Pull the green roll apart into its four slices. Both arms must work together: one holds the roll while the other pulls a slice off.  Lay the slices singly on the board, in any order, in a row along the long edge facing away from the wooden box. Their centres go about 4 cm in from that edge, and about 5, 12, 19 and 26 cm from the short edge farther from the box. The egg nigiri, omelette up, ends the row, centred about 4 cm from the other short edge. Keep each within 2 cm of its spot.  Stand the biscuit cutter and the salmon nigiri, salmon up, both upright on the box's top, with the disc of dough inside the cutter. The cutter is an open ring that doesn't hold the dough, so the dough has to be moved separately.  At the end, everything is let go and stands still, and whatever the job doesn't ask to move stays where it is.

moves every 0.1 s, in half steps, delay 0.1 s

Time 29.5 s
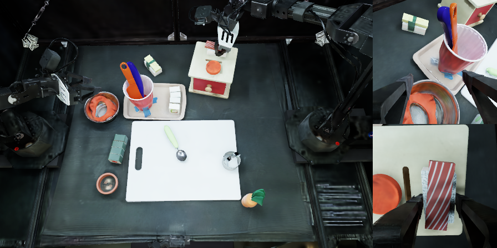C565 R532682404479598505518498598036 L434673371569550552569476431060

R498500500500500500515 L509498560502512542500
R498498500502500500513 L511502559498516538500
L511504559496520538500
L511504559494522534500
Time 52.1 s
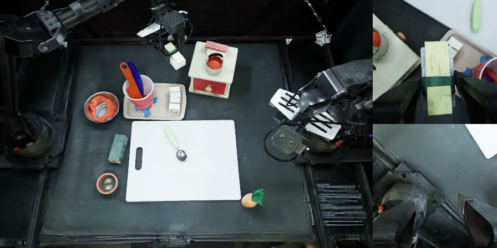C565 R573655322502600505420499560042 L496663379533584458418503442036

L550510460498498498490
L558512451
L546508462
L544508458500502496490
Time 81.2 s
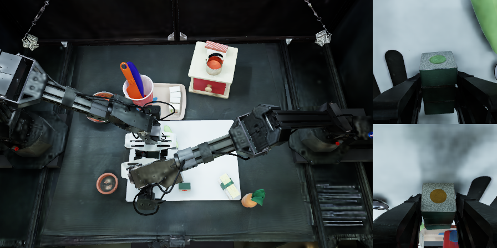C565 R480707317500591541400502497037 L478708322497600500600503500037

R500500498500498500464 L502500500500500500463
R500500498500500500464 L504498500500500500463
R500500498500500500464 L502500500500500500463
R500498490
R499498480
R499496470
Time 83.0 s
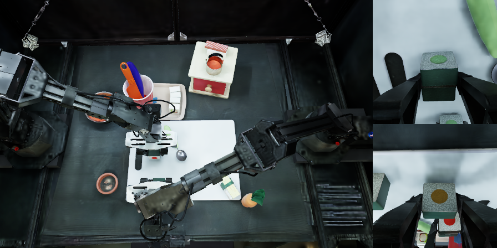C565 R487706299501591542400503496037 L479708322497600500600503500036

R513506483 L496502496
R504500494
R504496496
R502494498
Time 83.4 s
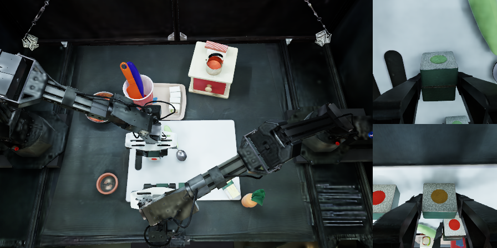C565 R488707297500591542400502495037 L478708322497600500600503500036

R502496498
R502496498
R502496498
R504498496500500502519 L498502500500500500518
R502496498500500500519 L498502502500500500518
R502496498500498500516 L498502500500500500515
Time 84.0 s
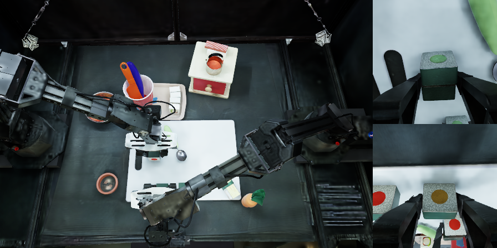C565 R488707297499591542400501495052 L479708322497600500600503500051

R500494500
R498492500
R498494500
R498494500
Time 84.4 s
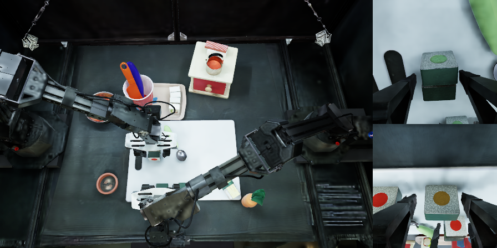C565 R488707297499591542400502495054 L478708322497600500600503500052

R498472502 L500498510
R498450500 L497498522
R491436518 L499498532
R480430535 L500496538
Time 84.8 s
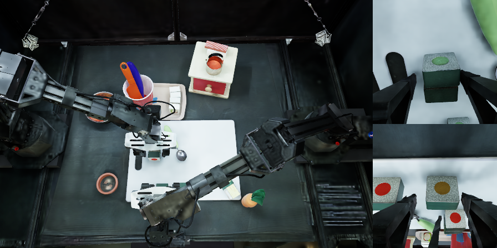C565 R489701297500591542400502494054 L478709324496600500600504499052

R471454561498504502500 L501494528
R464478582498506502500 L503494518
R468494575500506502500 L502492508
R471500573 L502492506
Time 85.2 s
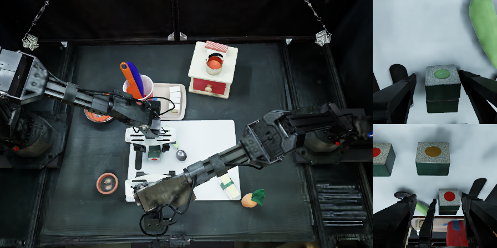C565 R484696308500591542400502495054 L478709326496600500600504500052

R473502569 L504494508
R477504561 L504494506
R483520553500504500500 L504494506
R490534544 L502494504
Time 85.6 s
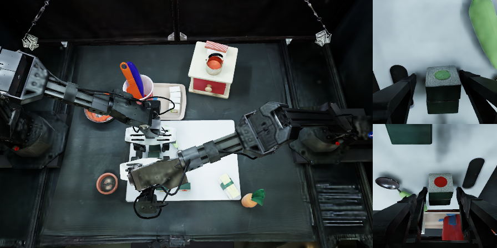C565 R480696316499591542400501495054 L478709327496600500600504500052

R492538534 L502494502
R495536528 L502496502
R497528522
R499530520
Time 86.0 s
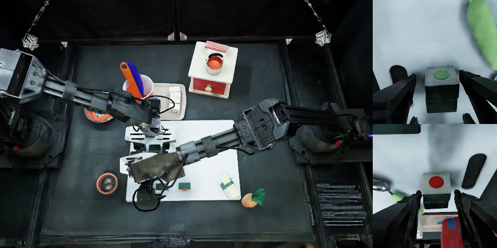C565 R479700320498591541400500495054 L478708327497600499600503500052

R501532518
R501534516
R501534516
R503534518
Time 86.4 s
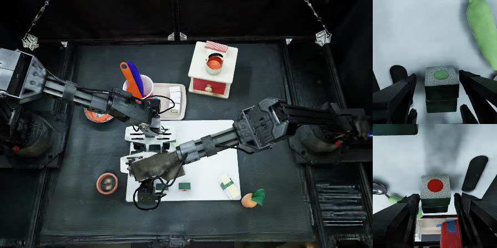C565 R479702320497591541400499495054 L478708327497600500600503500052

R503538518
R505536516
R503528516500504496500
R503526514500504496500
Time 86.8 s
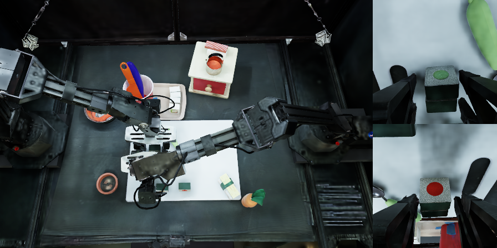C565 R479704321497591541400499494054 L478708327497600500600503500052

R505524512500504496500
R506524510502504496500
R504524510502504496500
R504520510
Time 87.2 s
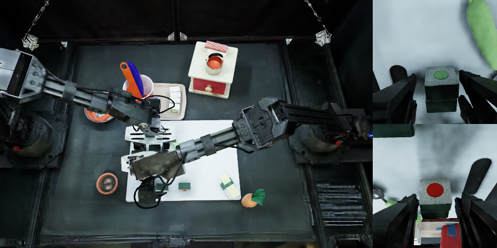C565 R479705322498591541400500495054 L478708327497600500600503500052

R502512508
R500504504
hold
hold
